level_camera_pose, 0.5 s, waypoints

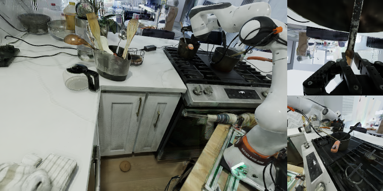R 373 255 1221, -33 43 84, -92 6 -39, 20. Camera 451, 10 63 77, 99 -16 0
R593564555467543584408506461020

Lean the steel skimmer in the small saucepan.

R592564553467544583409506460000
